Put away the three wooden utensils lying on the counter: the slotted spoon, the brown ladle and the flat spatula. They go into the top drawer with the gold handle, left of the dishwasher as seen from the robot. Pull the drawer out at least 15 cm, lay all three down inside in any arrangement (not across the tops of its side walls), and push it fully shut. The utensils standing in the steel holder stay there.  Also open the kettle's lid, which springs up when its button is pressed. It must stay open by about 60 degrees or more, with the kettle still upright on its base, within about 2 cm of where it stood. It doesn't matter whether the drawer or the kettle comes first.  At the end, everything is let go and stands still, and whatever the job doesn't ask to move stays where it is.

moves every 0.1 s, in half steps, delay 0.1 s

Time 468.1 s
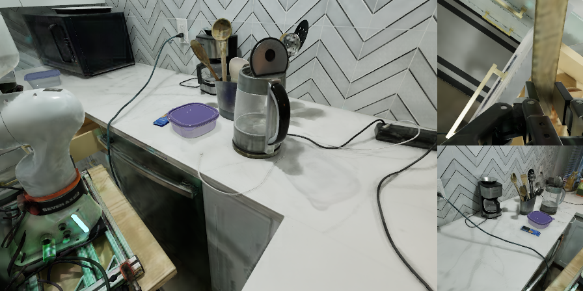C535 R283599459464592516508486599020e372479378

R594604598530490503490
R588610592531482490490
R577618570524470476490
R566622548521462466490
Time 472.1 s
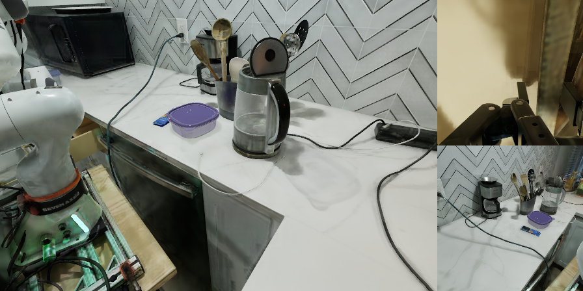C535 R313646472501600499458501591035e355499400

hold
hold
hold
hold
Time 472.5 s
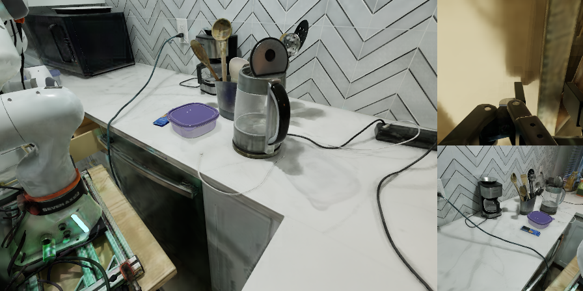C535 R314646472500600499459501591040e355499400

R496502499
hold
hold
R489458487503492495500
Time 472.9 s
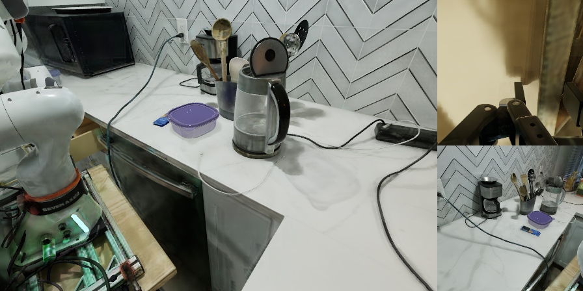C535 R313646472500600499459501591040e355498399

R480414471507484487500
R469362447512474477500
R464326425516470470500
R458314406521466466500
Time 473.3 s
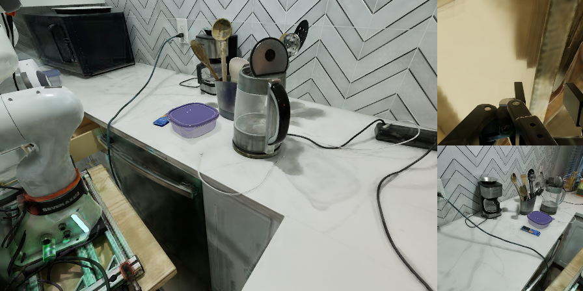C535 R309635469505600503449499586040e356493393

R457316396526464462500
R455344384532466463500
R449372380537466463500
R447430380539470465490
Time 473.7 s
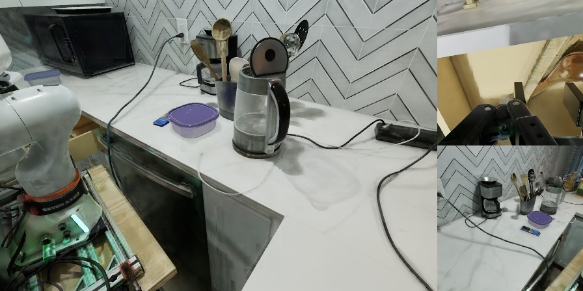C535 R299609454519596519431499573040e361482376

R444476383542474466490
R454536410542480468481
R462580432543484470490
R481604474540494473481
